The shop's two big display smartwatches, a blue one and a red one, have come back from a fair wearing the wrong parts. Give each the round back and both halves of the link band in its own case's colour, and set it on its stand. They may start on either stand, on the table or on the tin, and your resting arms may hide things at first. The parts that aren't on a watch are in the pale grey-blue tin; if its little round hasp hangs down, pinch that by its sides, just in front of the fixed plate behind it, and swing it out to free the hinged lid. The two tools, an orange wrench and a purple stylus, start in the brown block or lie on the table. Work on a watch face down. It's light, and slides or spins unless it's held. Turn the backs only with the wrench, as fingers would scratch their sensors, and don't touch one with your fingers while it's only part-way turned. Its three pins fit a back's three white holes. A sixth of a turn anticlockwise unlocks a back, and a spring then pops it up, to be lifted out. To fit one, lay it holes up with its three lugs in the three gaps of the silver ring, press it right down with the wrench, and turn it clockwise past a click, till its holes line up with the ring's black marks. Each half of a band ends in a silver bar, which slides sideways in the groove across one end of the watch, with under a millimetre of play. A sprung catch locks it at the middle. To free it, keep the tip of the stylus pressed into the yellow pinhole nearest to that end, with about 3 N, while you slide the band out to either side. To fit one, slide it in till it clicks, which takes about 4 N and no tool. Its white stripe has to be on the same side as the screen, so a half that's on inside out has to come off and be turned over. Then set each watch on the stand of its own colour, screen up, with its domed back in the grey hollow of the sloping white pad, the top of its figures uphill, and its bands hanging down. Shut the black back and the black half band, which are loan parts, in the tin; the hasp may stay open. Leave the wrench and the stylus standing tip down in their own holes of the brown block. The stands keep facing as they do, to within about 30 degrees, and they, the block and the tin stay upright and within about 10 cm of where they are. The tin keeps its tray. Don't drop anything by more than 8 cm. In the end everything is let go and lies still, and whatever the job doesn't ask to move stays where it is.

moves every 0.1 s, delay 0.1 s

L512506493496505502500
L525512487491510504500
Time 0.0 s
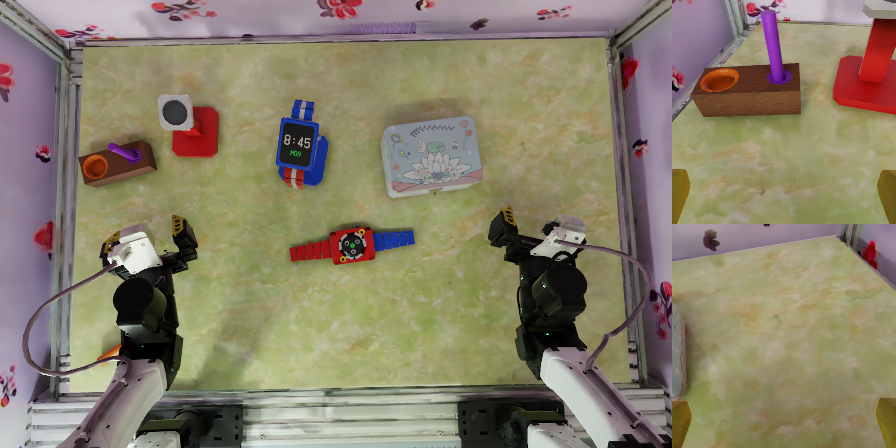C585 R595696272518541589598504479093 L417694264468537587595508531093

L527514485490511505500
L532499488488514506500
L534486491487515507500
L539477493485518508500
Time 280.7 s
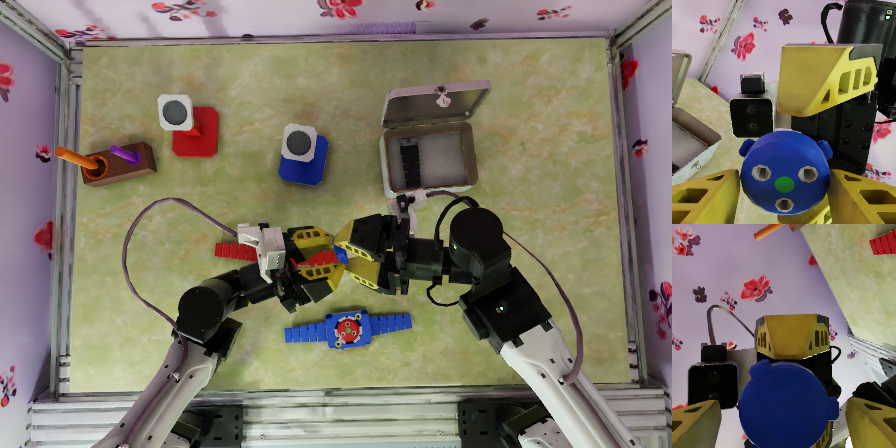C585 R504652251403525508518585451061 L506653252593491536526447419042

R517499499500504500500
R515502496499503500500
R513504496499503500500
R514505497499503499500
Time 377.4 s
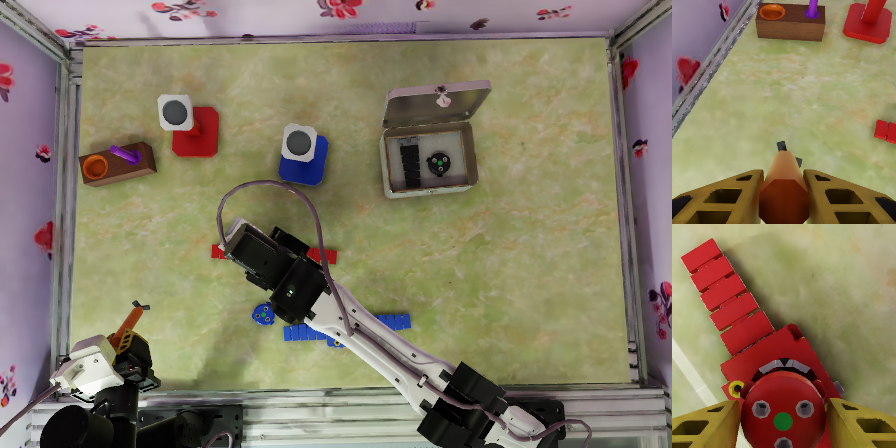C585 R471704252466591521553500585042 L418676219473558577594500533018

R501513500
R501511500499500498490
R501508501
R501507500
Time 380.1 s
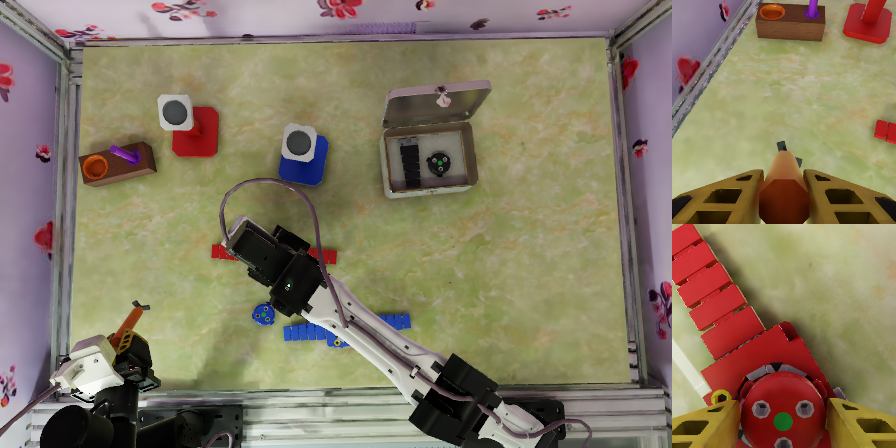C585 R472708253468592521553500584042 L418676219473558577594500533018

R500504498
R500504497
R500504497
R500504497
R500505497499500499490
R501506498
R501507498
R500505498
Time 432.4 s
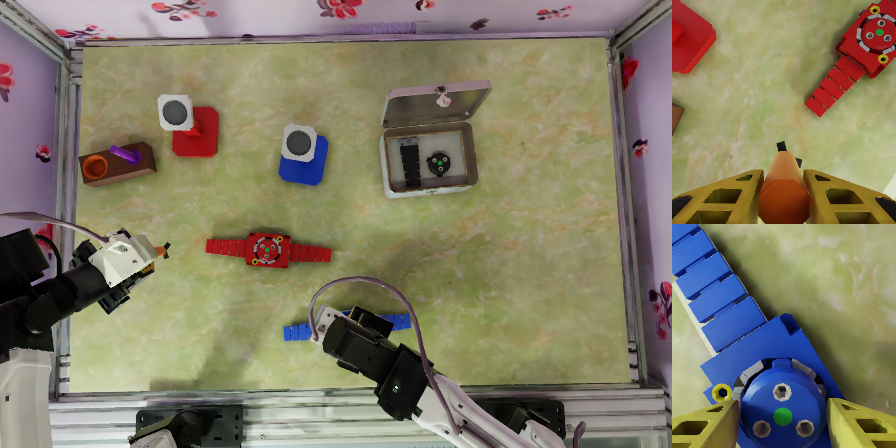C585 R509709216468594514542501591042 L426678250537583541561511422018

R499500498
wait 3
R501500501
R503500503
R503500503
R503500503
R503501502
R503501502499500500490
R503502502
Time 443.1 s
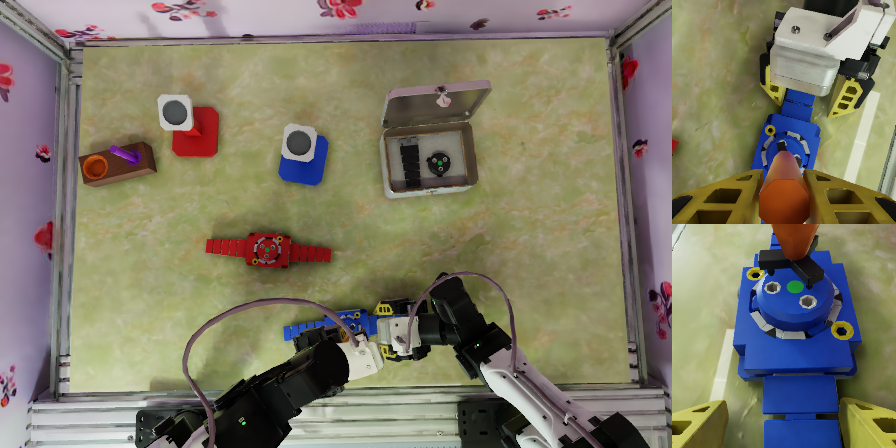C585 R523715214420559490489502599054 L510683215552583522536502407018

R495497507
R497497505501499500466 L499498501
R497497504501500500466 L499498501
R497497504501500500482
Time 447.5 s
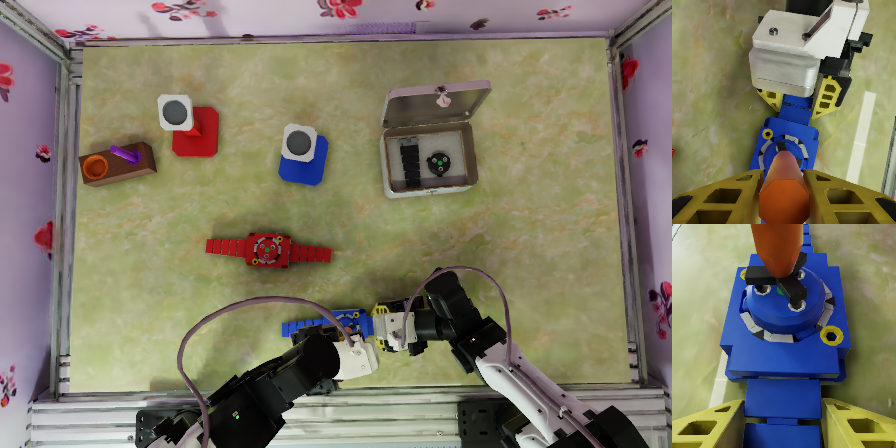C585 R522715216420559489489503599035 L510684215556581519531501405018

L502502500
L503503501499500502490
L503506501
L503507501498500503490
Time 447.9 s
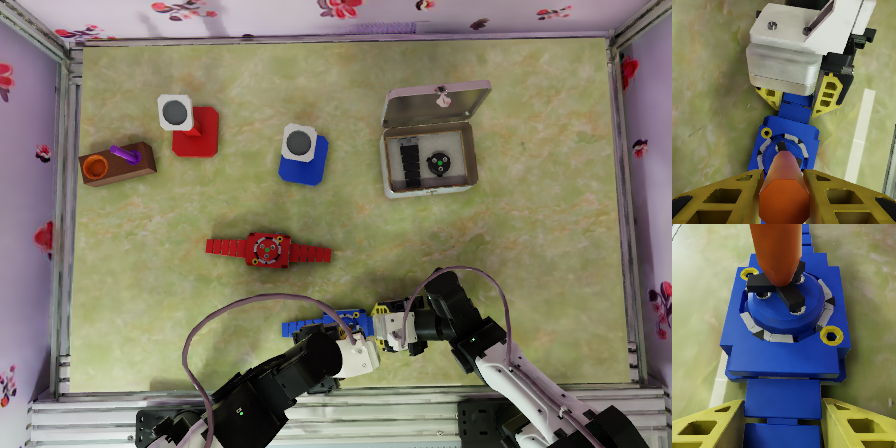C585 R522715216420559489489503599035 L510685215555582518531500405018

L504507501498500503490
L504507501498500503490
L503508501498500503490
L502510501497500504490
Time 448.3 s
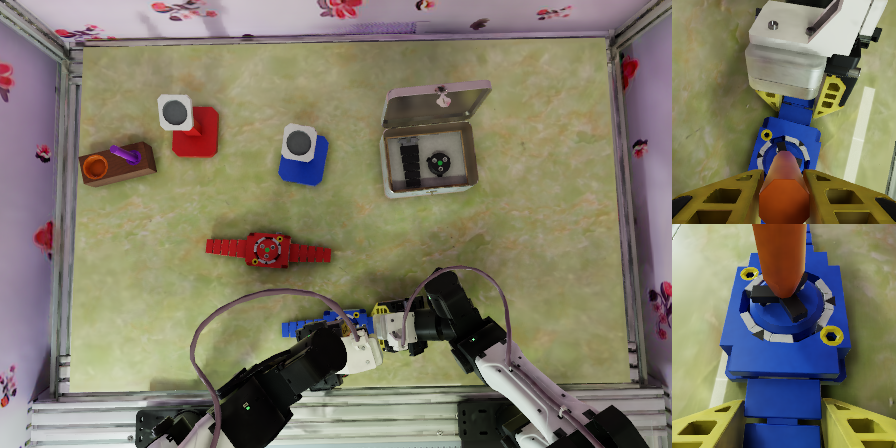C585 R522715216420559489489503599035 L511686216554582518531500405018

L501510500497500504490
L500510499497500504490
L498510498497500504490
L497510497497500504490
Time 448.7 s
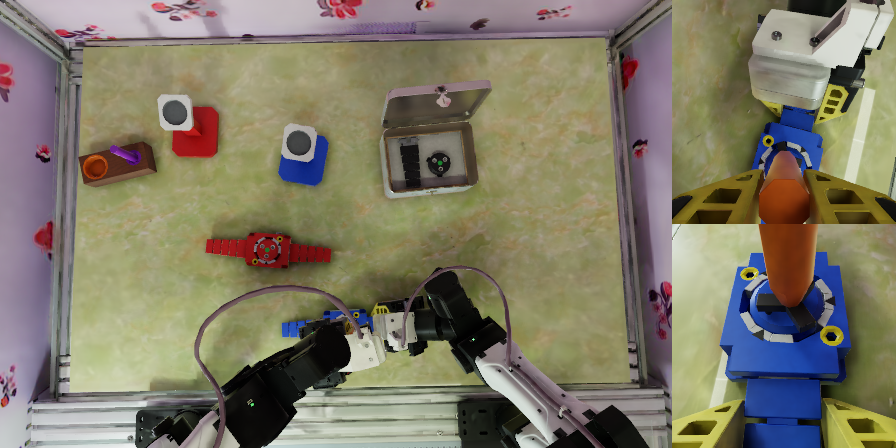C585 R522715216420559489489503599035 L512686217554582517531500405018

L497510497497500504490
L497510497497500504490
L496510496498500504490
L495510496498500504490
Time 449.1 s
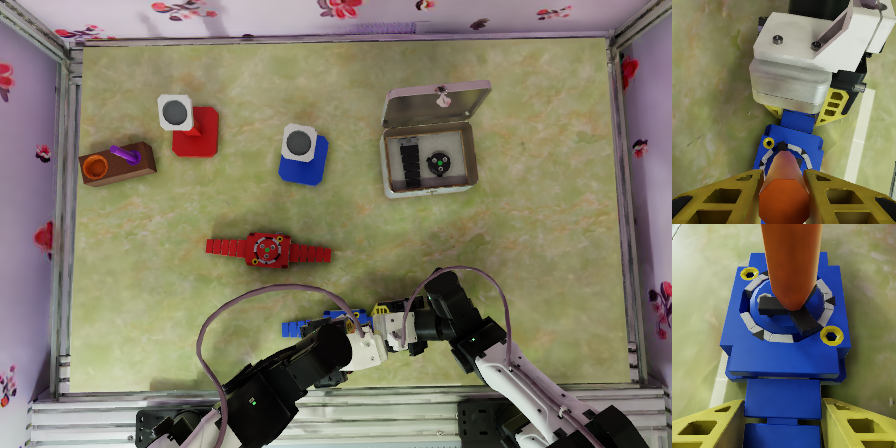C585 R522715216420559489489503599035 L512686217554582517531500405018

L495510496498500504490
L495510496498500504490
L495510496498500504490
L495510496498500504490
L495510496498500504490
L494506496498500503490
L494503495499500502490
L493500494500500501490
L492497494
L491494493501500499490
L490491493
L490488492502500498490
L490487492503500497490
L491490493
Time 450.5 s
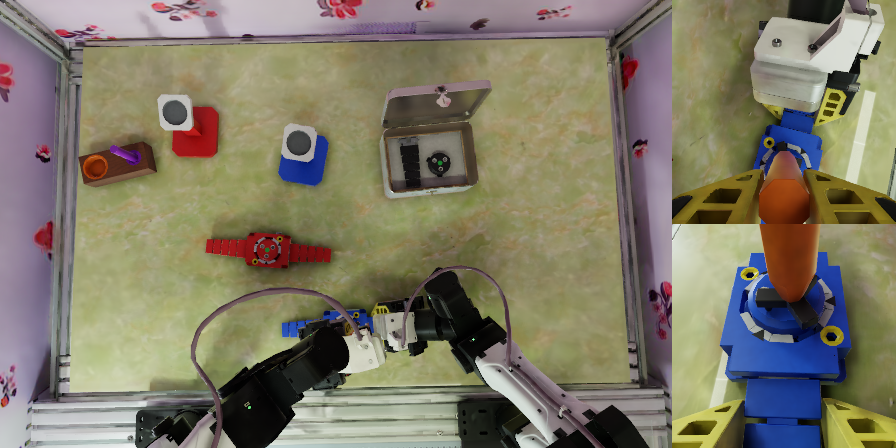C585 R522715216420559489489503599035 L512685217556581518531501405018

L492493494
L494494496
L494494496
L494494496
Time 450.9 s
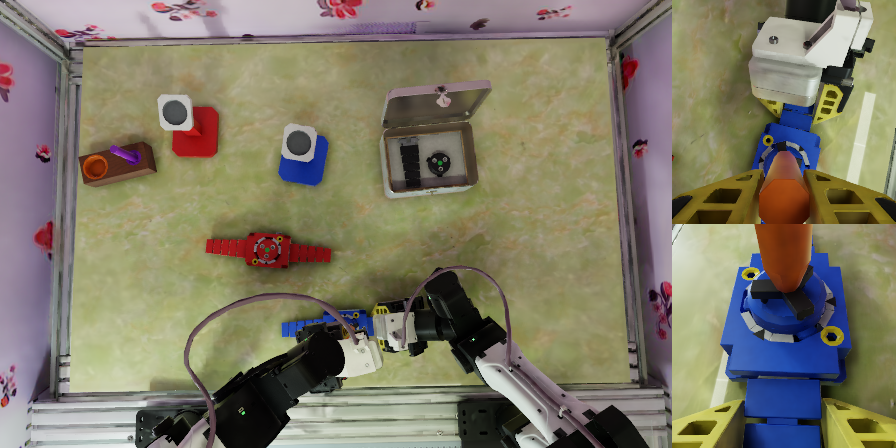C585 R522715216420559489488504599035 L511684216556581519530501405018

L495494497
L497495499
L498499500
hold
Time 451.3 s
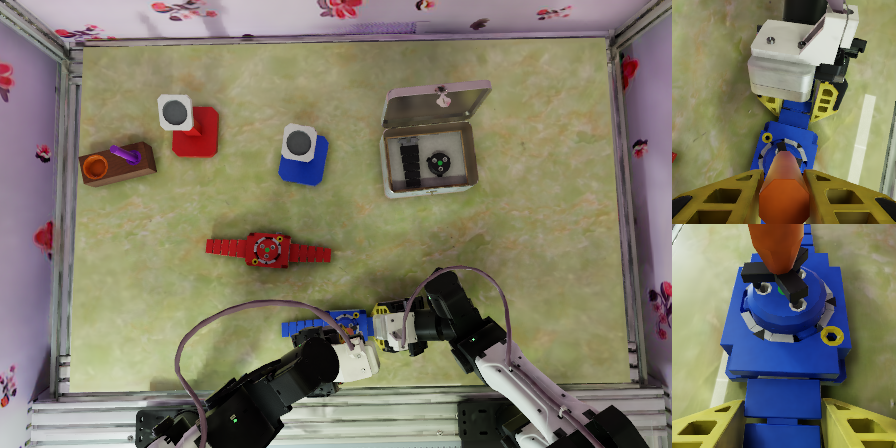C585 R522715216420559489488504599035 L510682215557580520530502405018

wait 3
L498501502
L497501504500499501490
L497501504
L498500503
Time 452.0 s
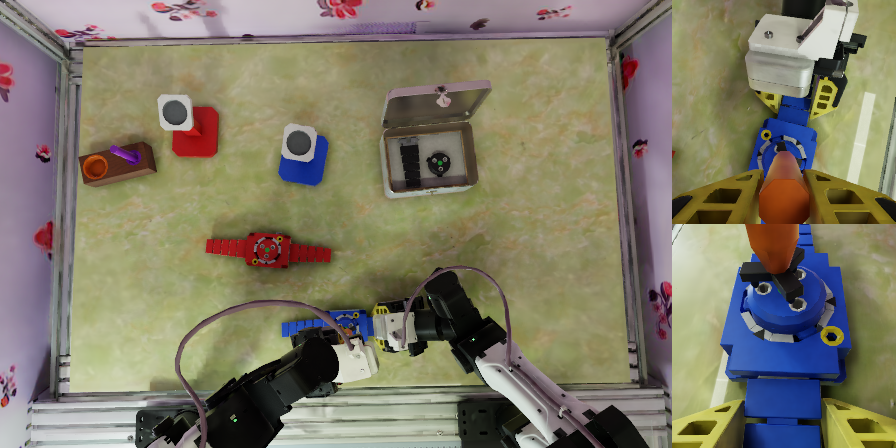C585 R522715216420559489488504599035 L510683214557580519530501405018

L499500503
L499500503
L499499503
L499499503
L499499503
L499500503
L500499503
hold
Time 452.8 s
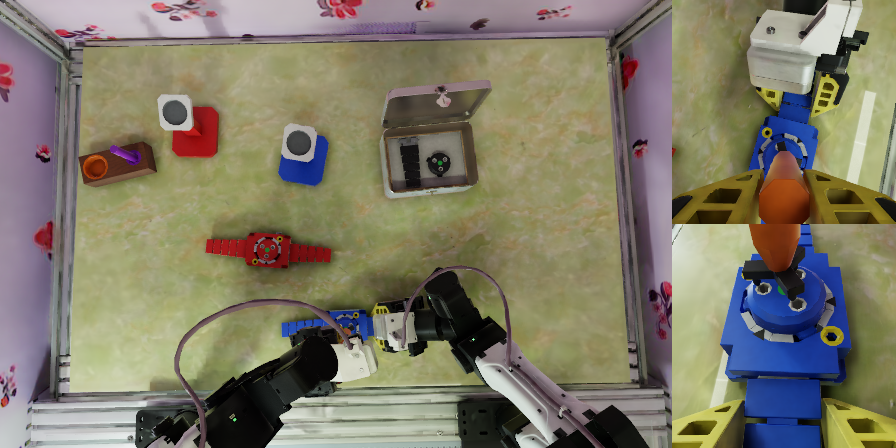C585 R522715216420559489488503599035 L509683215556580519530502405018

hold
hold
L502499499
L503499498500501500490
L503499498
L503499498
L502499499
L502499499
L502499499
L503499499
L502499499
L502499499
L502499499
L502499500
L502498500
L502499500
L502499500
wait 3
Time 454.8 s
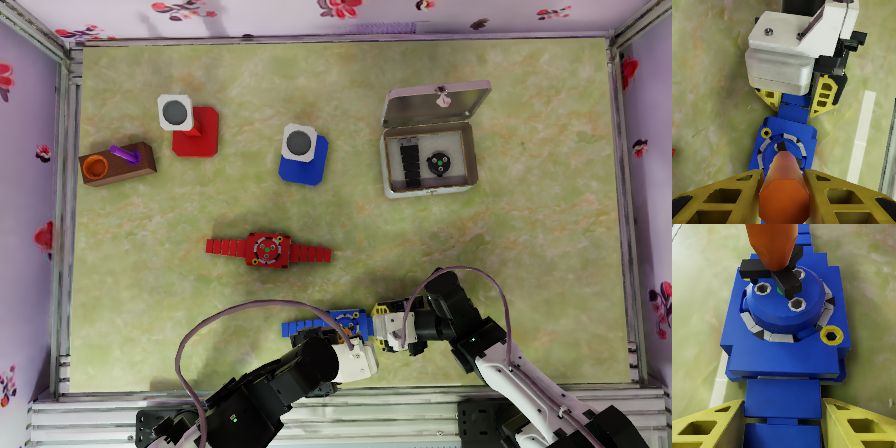C585 R522715216420559489489503599035 L509683215556581519530502405018

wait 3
L500500501
L500500501
L500500501
hold
hold
L500502503500498500490
L499504505499498501490
L499503505
L500502504
L500499502
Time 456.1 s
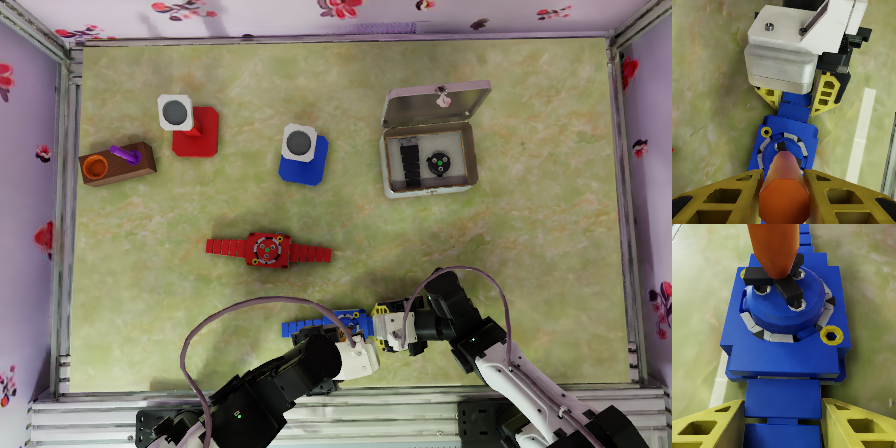C585 R522715216420559489489503599035 L510684215555581518530501405018

L500499502
L500501502
L500502503
L500502503
L500502503
L501504503499499501490
L502506503
L502508503498499502490
L502508502
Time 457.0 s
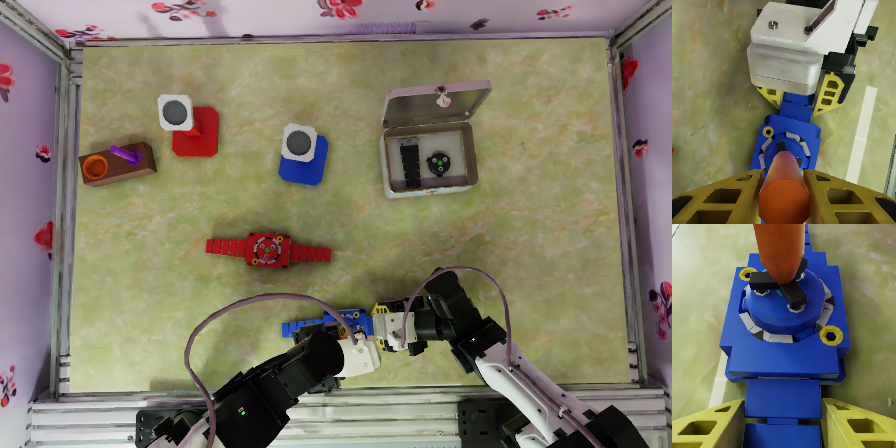C585 R522715216420559489489503599035 L510685215554582518530501405018

L502507502498499501490
L502507502
L502508502498499501490
L503509502497499502490
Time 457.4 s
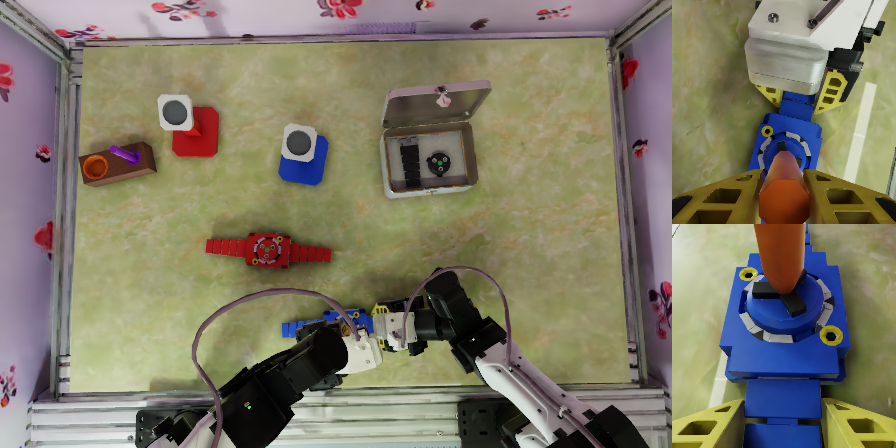C585 R522715216420559489489503599035 L510687216552583517530501405018

L502509502
L502509502
L501509501
L501509501
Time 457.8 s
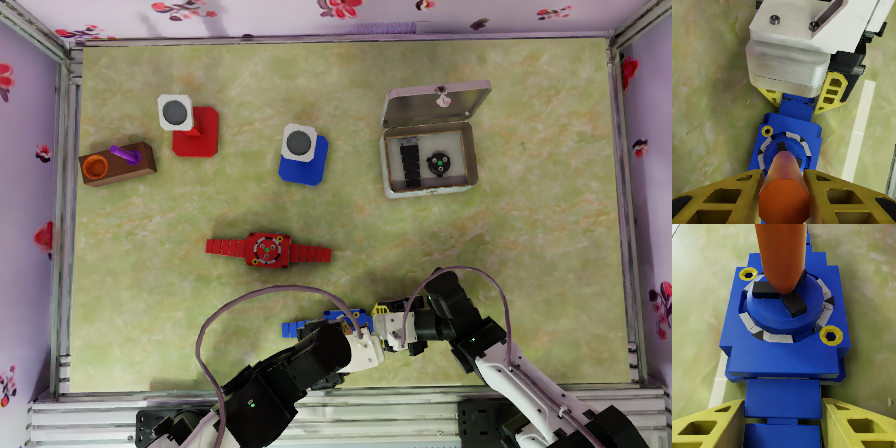C585 R522715216420559489489503599035 L510687216551584516531500405018

L501510501
L501509501
L501509501
L500505500
L500504500
L500504500
L500504500
L500504500
L500504500
L500504500
L500504500
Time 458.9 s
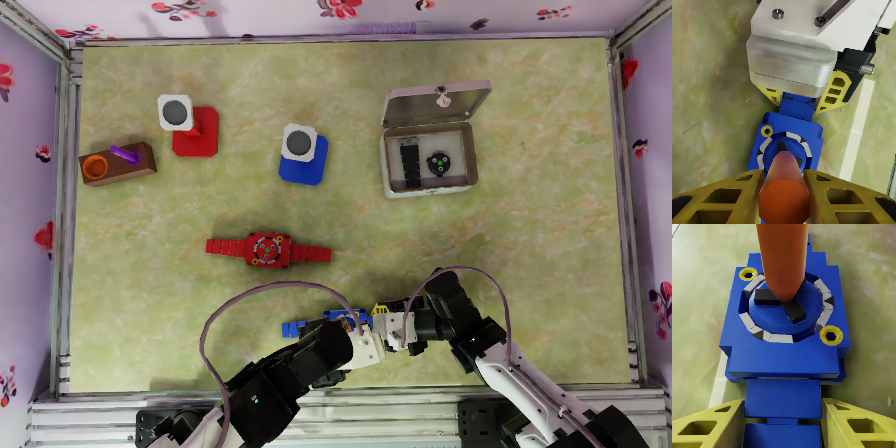C585 R522715216420559489489503599035 L511688216550585516532499405018

L500504500
L500504500
L501504495500509499490
L501504490501517499490
L501504490500524499490
L500504490500529500490
L500504490500532500490
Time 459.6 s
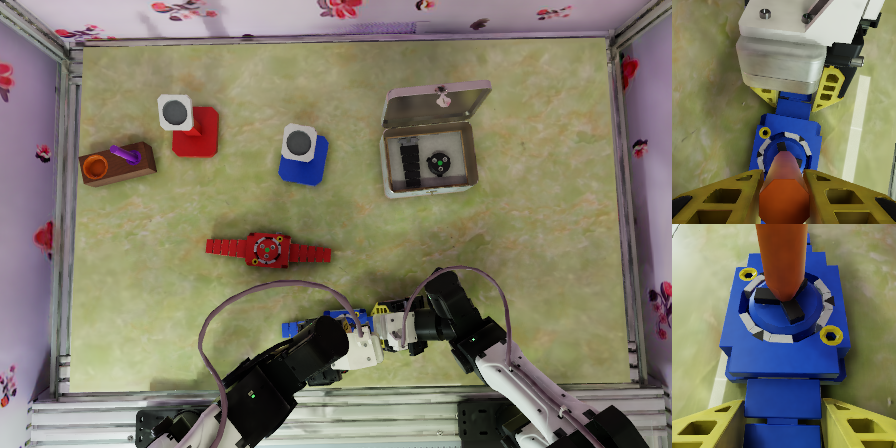C585 R522715216420559489489503599035 L510688216553584511522499402018

L499504489500533501490
L498504489500534501490
L498504489500534501490
L497504489500535501490
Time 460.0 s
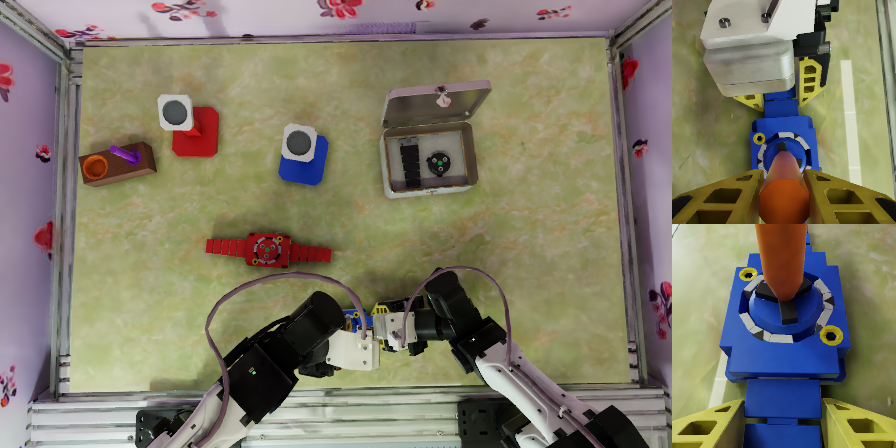C585 R522715216420559489489503599035 L510688216555584496496498400018

L496504489500535501490
L495503489500535501490
L495503488500535501490
L494503488500535501490
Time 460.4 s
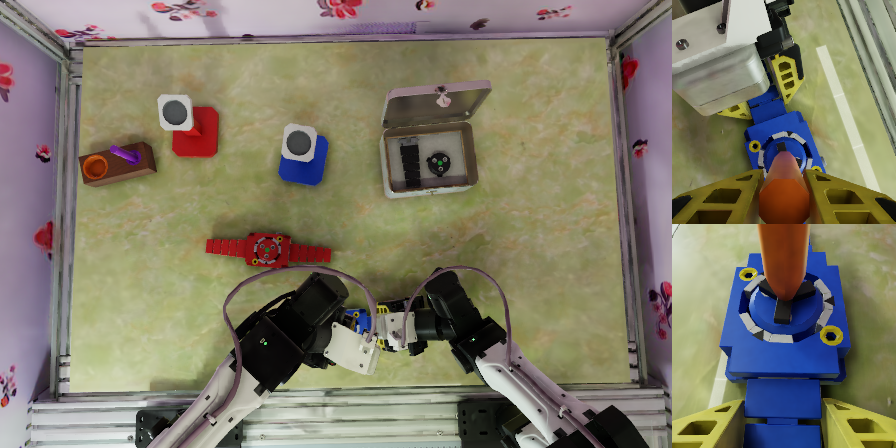C585 R522715216420559489489503599035 L510688216551584481468498405018

L493502489500534501490
L493502490499534501490
L492502490499534500490
L496502494499526500490
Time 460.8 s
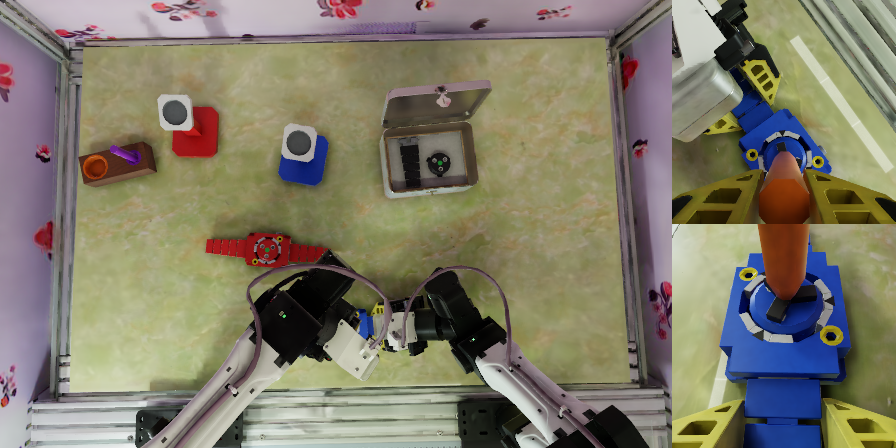C585 R522715216420559489489503599035 L510688215544584468443498418018

L500502499499518500490
L500502499499511501490
L500502499499508500490
L499499498501506499490
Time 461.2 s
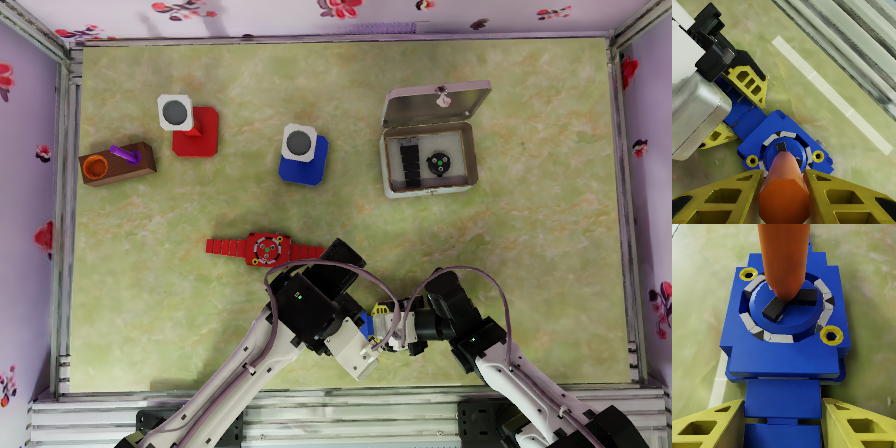C585 R522715216420559489489503599035 L511688215538584461432497427018

L498496497502506498490
L498492496502505498490
L497489496503505497490
L496483495504505496490
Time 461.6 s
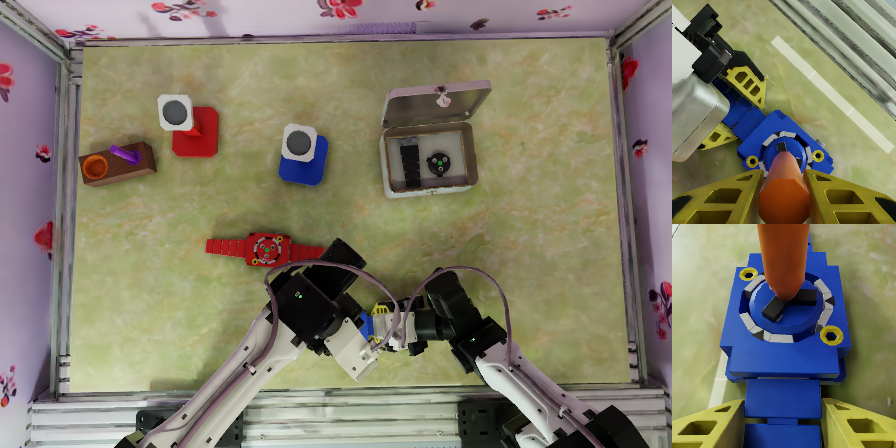C585 R522715216420559489489503599035 L510688215538584461431497427018

L495478494506504495490
L495478493506504495490
L495475492506504494490
L495475493505504494490
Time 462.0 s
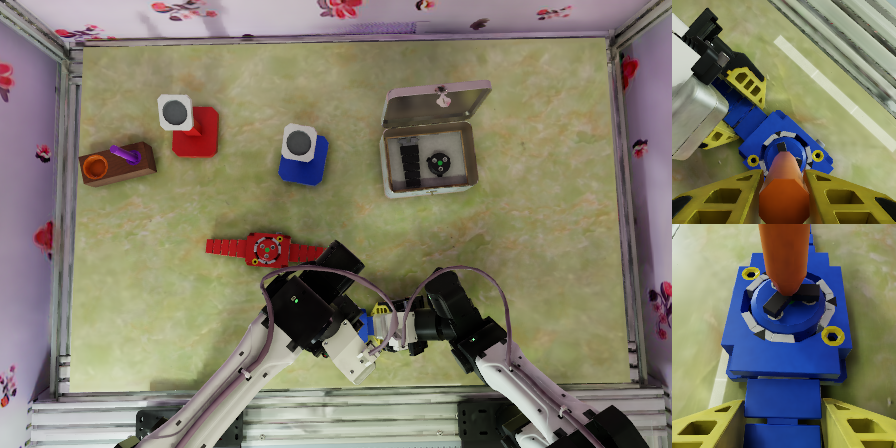C585 R522715216420559489489503599035 L510687215539584463431501428018

L495475492505504495490
L491476488503503497490
R500500501 L489477486501503498490
L488478485501503498490
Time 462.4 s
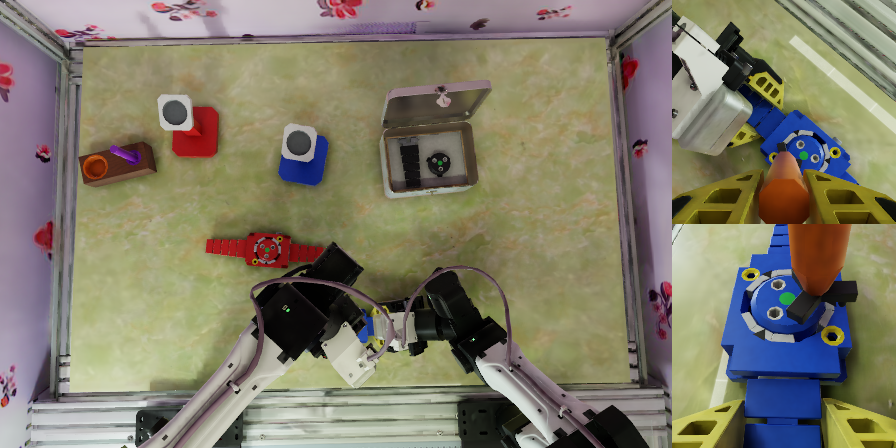C585 R522715216420559489489503599035 L511683217544584468430510429018

L488481485
L488484485
L489486486
L489487486
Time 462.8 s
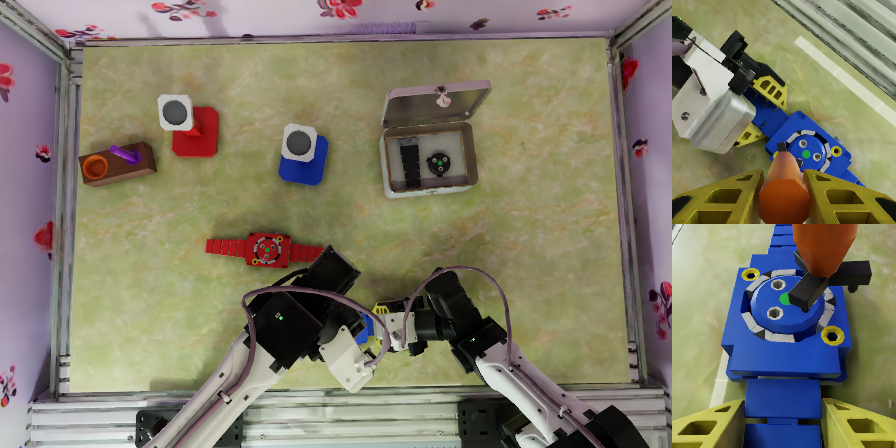C585 R522715216420559489489503599035 L511681217546584470430513430018

L489487486
L489488486498502502490
L490493486496501503490
L491498488495500504490
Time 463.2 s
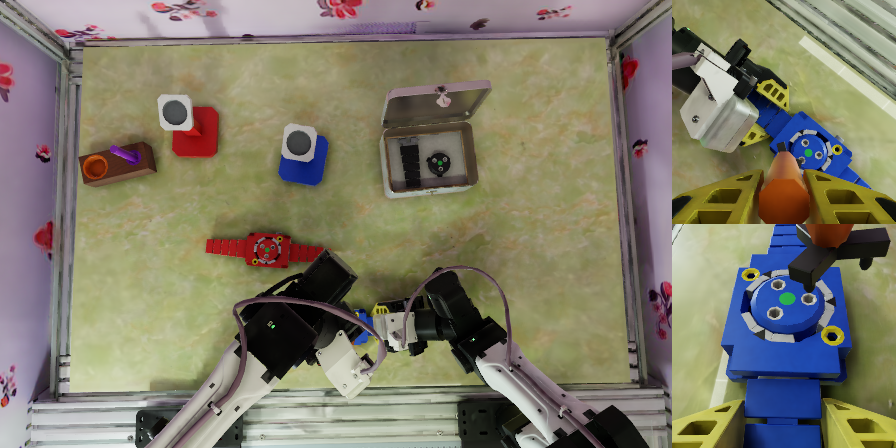C585 R522715216420559489489503599035 L511678216547584472429516431018

L493501491495500504490
L496501493496500502490
L498501496
L500501498
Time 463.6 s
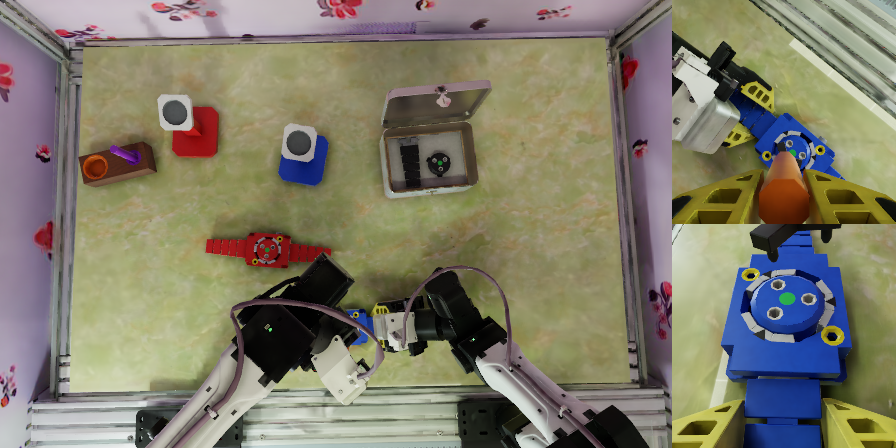C585 R522715216420559489489503599035 L509677213544584469429512431018

hold
hold
hold
hold
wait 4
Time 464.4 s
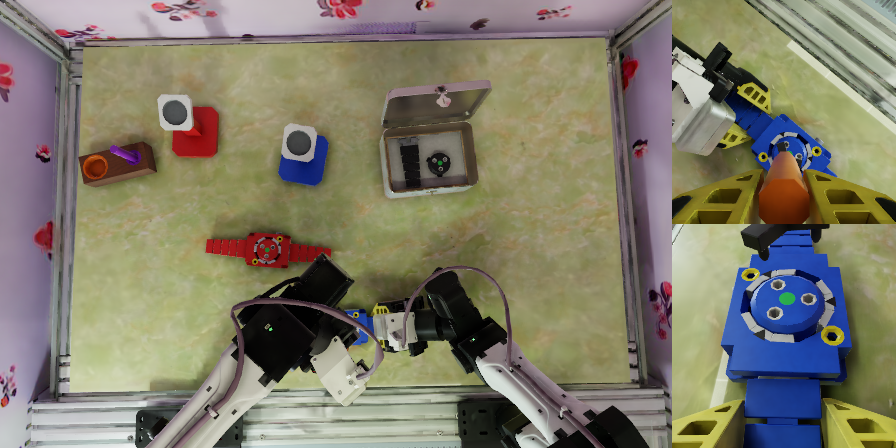C585 R522714216420559489489503599035 L508678213544584468429511431018

hold
R500500501501500500520
R500500501501500500520
R500500501501500501515
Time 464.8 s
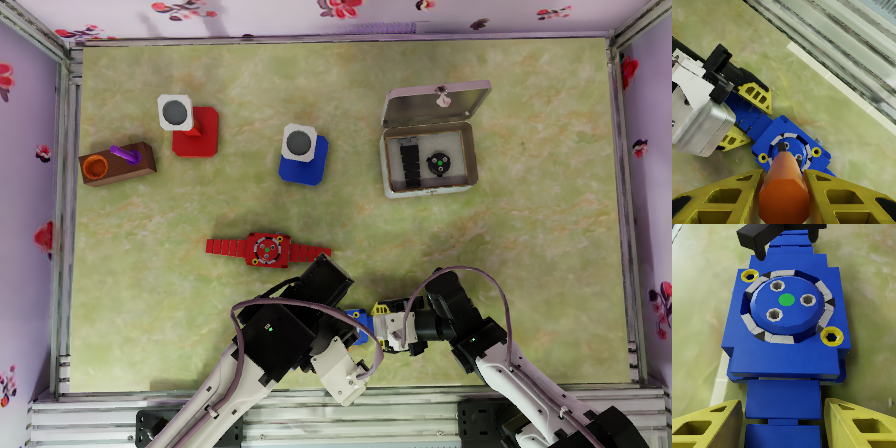C585 R522714216420559489489503599046 L508677213545583467429511431018

hold
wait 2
L489499510500494500490
L477499519500487500490
R500502498 L472498523500485500490
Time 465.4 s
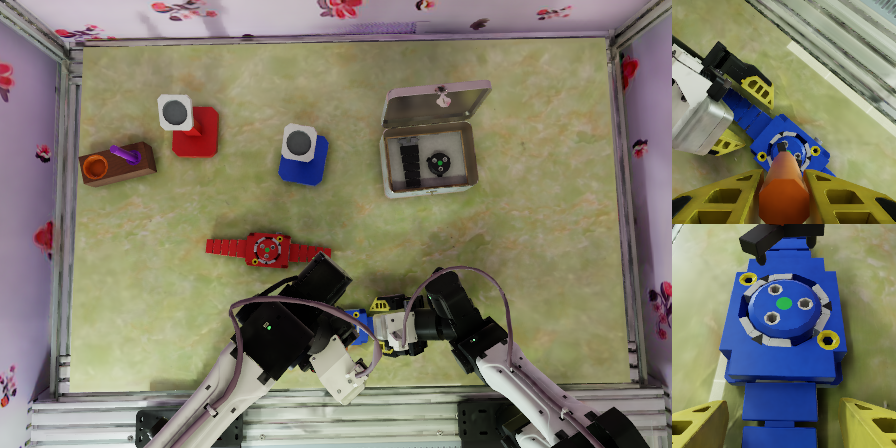C585 R521714216420559490489502599054 L507678214545583468431510429018

R503494499502501501500 L470494524502483498490
R506487499505502503500 L470491523502483498490
R508483499506502503500 L472493521502484498490
R508479500508503504500 L471493524502483498490
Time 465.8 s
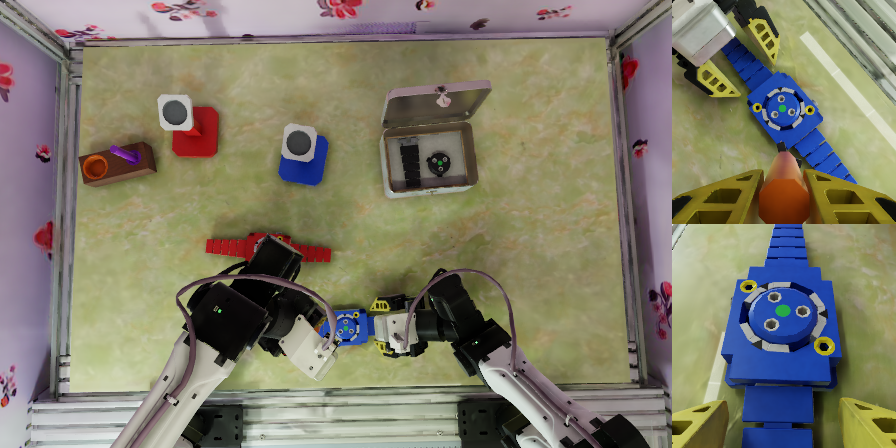C585 R522712217418557492489498599054 L495678221550583476445509417018

R508478501508503505500 L471494524501482498490
R508482498507502504500 L473494522501483498490
R507479500507503504500 L472493524502483498490
R505476501508502505500 L471493525502483498490
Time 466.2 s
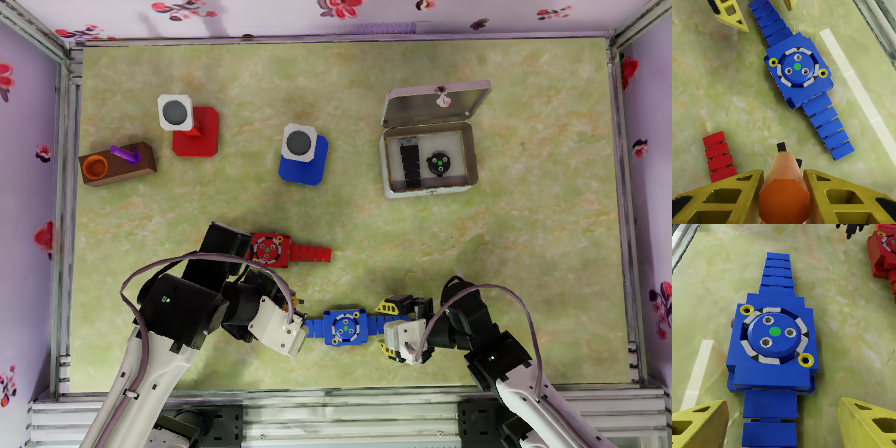C585 R523704218415552500492488599054 L484678228554583485461508408018

R505478501507503504500 L473494523502484498490
R509483510503507503500 L472494524501483498490
R512488518498512501500 L471494524501482498490
R513492522495514500500 L473494524502483499490
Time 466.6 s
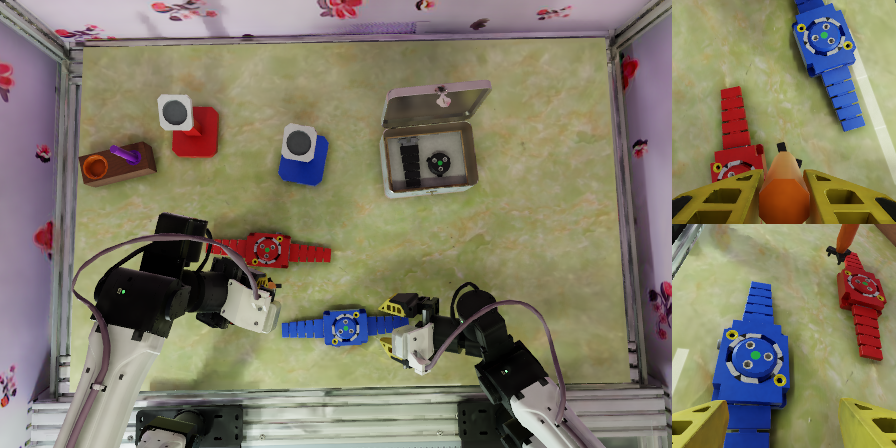C585 R524695220412547507496477597054 L474677235556582494479508403018

R512489527494516500500 L471494526502483499490
R512485533494519500500 L470493528502482499490
R512482535495519500500 L472493528502483499490
R513481537495520499500 L470493531502483499490
